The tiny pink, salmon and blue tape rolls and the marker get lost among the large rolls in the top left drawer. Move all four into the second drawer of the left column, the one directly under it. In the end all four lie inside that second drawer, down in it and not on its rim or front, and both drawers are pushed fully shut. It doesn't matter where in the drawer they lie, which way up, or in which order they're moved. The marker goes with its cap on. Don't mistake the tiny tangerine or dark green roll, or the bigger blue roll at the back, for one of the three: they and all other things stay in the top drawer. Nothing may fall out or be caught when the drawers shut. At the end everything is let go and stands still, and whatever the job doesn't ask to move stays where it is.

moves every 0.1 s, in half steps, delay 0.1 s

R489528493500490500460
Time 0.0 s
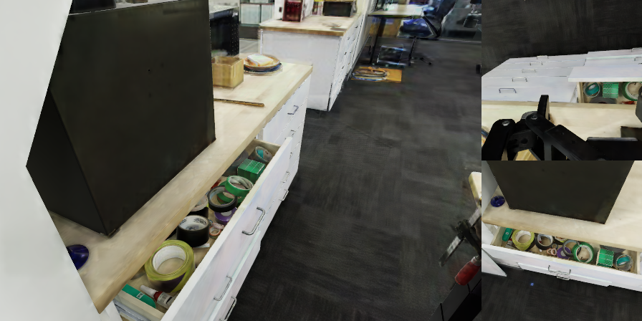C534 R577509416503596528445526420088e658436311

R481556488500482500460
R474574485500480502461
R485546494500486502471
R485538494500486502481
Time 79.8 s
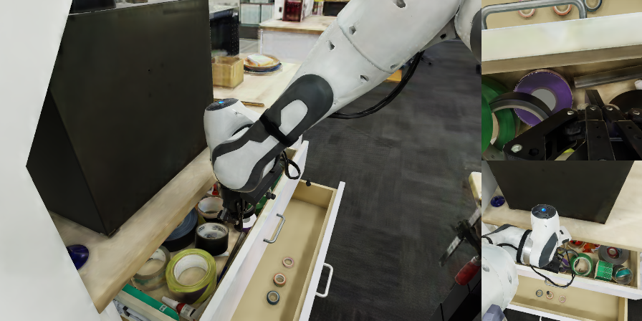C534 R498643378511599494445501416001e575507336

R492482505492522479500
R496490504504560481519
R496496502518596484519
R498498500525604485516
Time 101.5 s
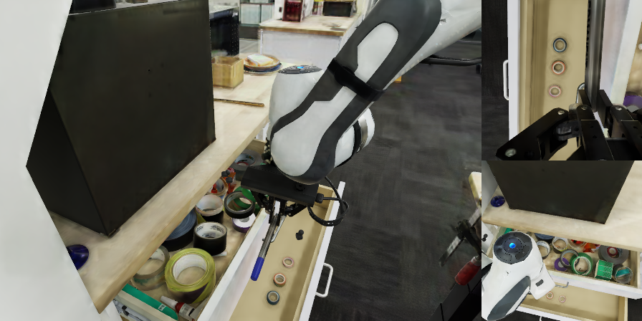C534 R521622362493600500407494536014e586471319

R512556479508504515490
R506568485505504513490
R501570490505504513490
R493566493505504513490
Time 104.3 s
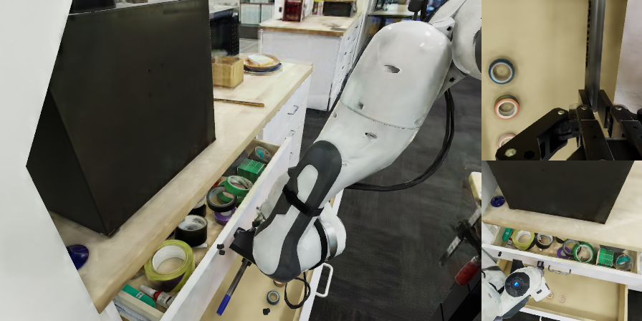C534 R503662366470594515415466540014e573512333

R456500517
R458500517
R458500517
R458500517
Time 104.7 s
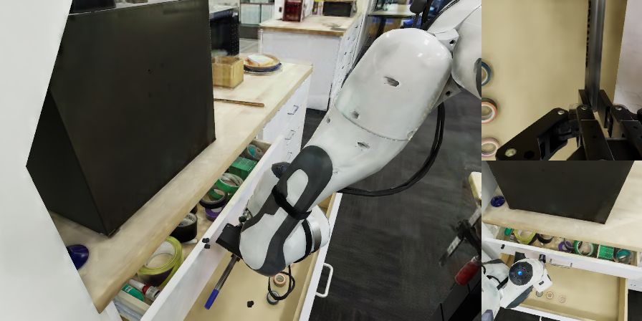C534 R496662369470594515415466540014e572516329

R458500517
R458500517
R458500517
R457500515
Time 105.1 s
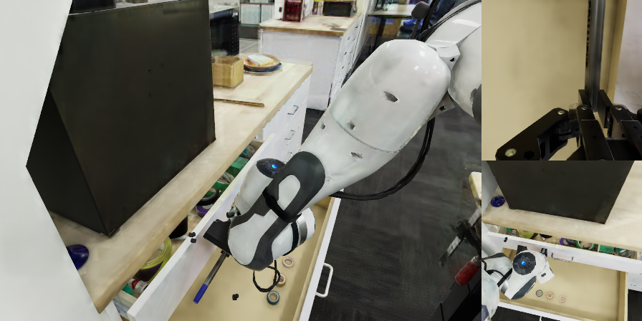C534 R488662373470594515415466541014e572520326

R461500514
R471500509e503518508
R479500506
R483500506
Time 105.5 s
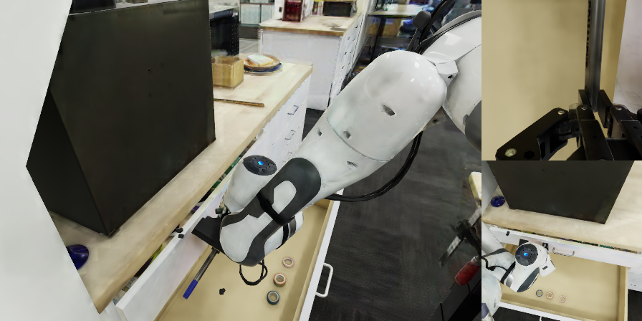C534 R482662375469594515415466540014e572525326

R481500506
R483500506
R483500506
R483500506
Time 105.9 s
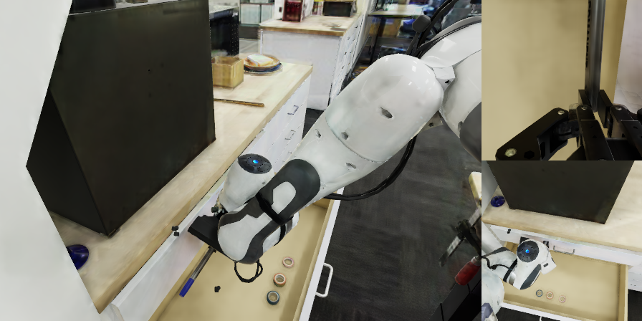C534 R480662377469594515415466540014e572527327

R487500505
R488500503
R492500503
R492500501
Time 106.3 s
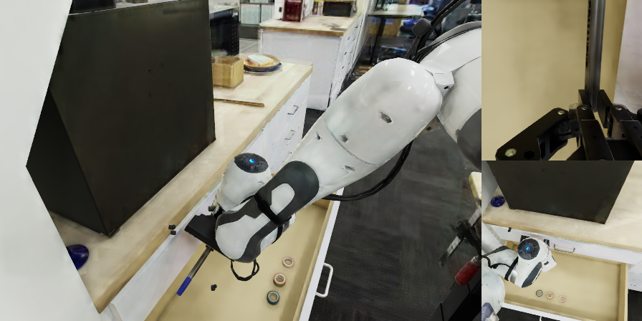C534 R478662377469594515415466540014e572528327

R494500501
R496500500
R496498500
R496498500
R496498500
R496498500
R496498500
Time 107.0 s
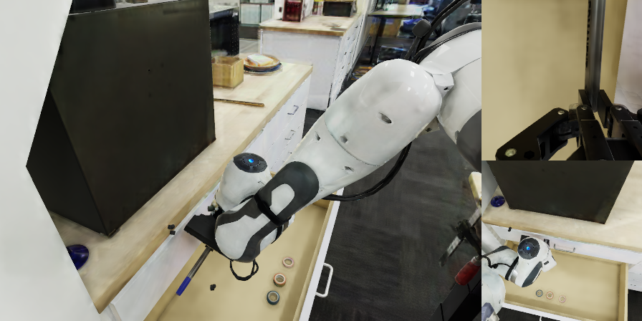C534 R478662377469594515415466541014e573529327

R496498500
R496498500
R496498500
R496498500
R496498500
R509510493497486494490
R522520483497472488490
R530526481495468487490
R530522481495468487490
R532522476495468487490
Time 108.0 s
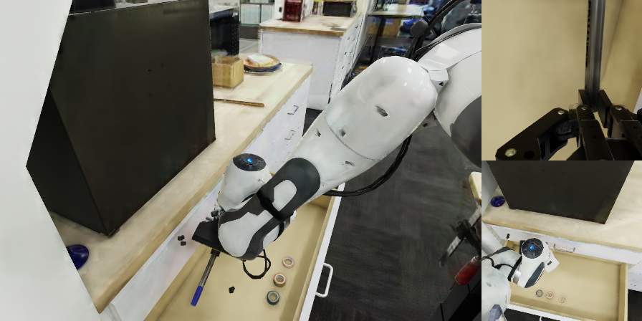C534 R482667375475597508406474524014e573528330

R532522476495468487490
R532524478497468486490
R530524479497468486490
R530526479495470487490
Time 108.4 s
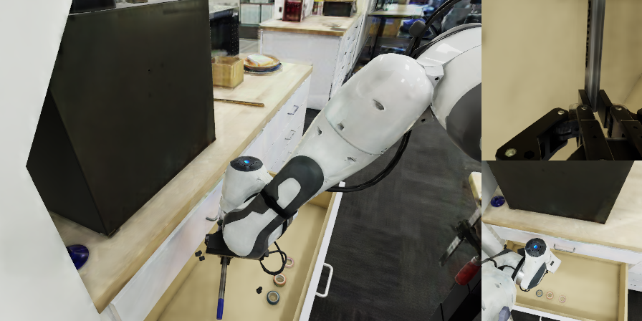C534 R489671370484599501401484501014e574529332

R530526479495470487490
R528524483495468489490
R528524479495468489490
R530526479495468487490
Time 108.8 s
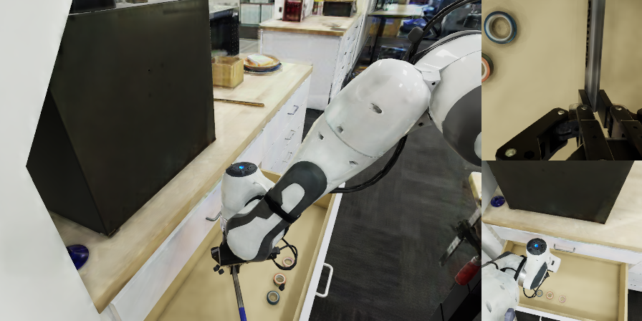C534 R496677366495600495403494477014e574531333

R528524481497470486490
R515514488497484492490
R504518496
R500522498
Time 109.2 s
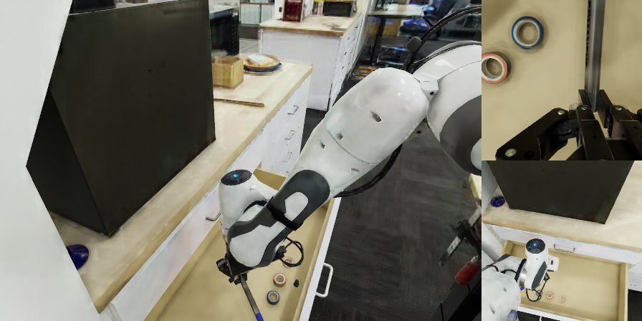C534 R500681364503600493408500462014e575534333

R500528498
R500522498
R498510500
R498510500
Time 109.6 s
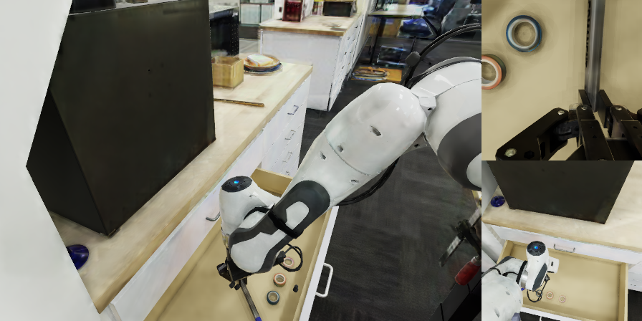C534 R500685363503600493407500462014e576540333

R500512500
R500516498
R500510498
R500504500
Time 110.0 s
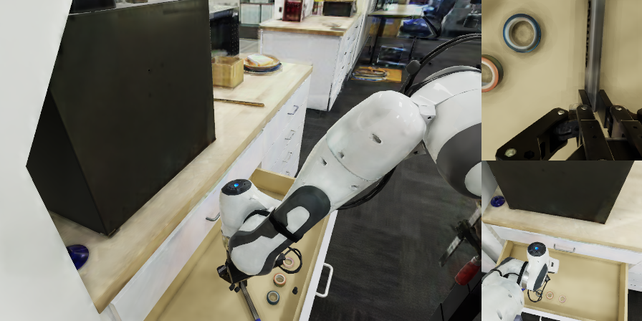C534 R500688363503600493408500462014e577543333

R500502500
R500502500500500500515
R500502498500500500515
R502500498500500500515e501496512
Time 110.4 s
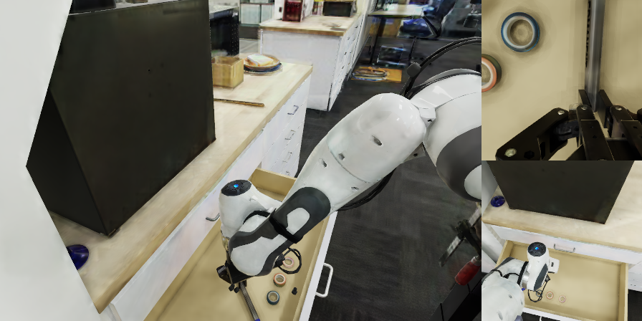C534 R500688363503600493408500462018e578543334

R502498498500500500507e501494512
hold
hold
R499500494
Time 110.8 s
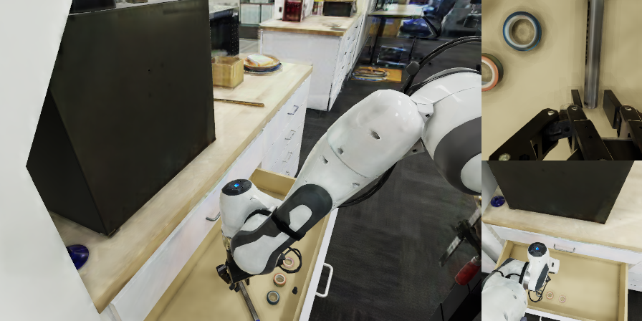C534 R500688364503600493407500462029e578543335

hold
hold
hold
hold
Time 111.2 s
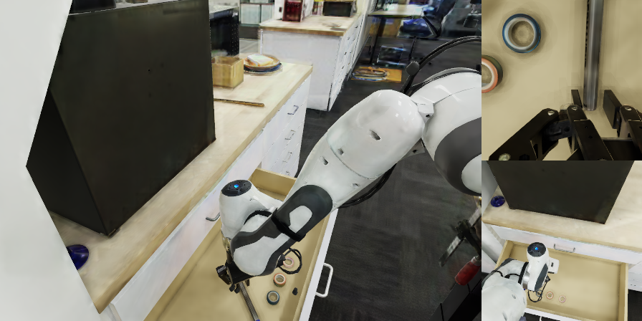C534 R500688363503600493408500462029e578543335

hold
hold
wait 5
R500474502
R500450502
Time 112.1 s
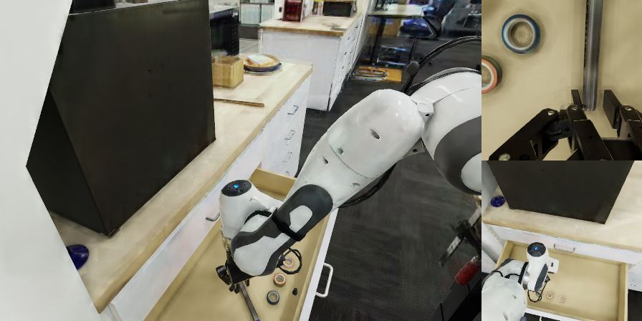C534 R500688363503600493407500462029e577540335

R513418493500512502500
R529406485502526504500
R550412476505532506500
R557420472504534504500
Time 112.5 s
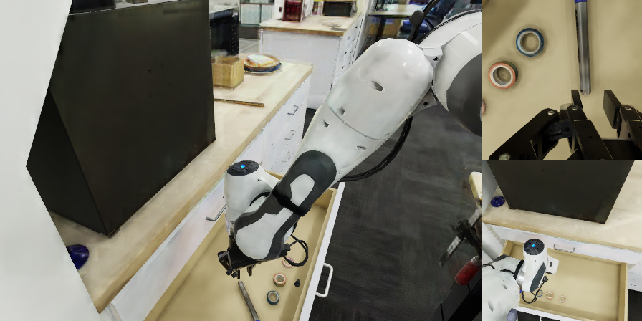C534 R503671362500600494403498474029e574521334

R559446473502530504500
R559460473502526504500
R550474478502522504500
R554480476504520504500
